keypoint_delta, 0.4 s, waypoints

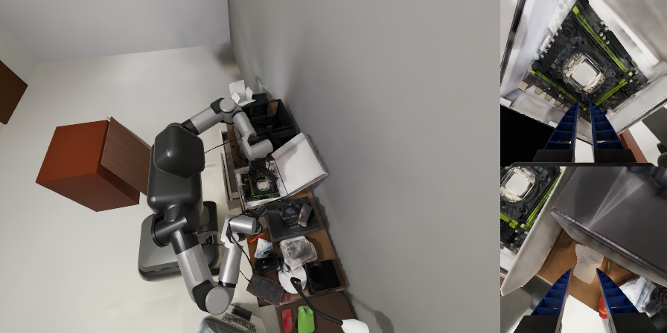R 35 1078 286, 30 91 28, 69 0 -72, 49. L 37 1047 545, 0 100 -1, -58 0 -81, 20. Camera 1120, 0 86 51, 100 0 0

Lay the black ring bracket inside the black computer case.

R511529507505500497497501501 L500527501497501496502501503
